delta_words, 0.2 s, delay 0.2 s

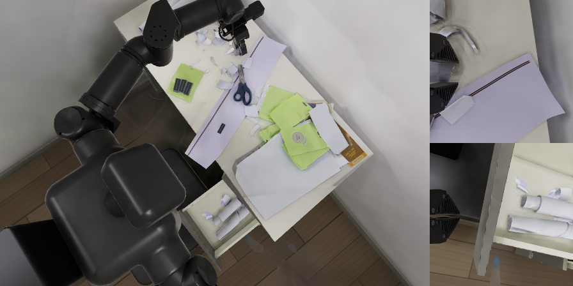R -63 1189 -320, 6 94 34, 78 17 -61, 4. L 111 962 617, 16 98 9, 46 1 -89, 29. Camera 997, 0 98 20, 100 0 0

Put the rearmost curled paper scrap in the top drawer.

R tipaway 0 close 1 L right 1 up 39 near 4 tipaway 0 close 17
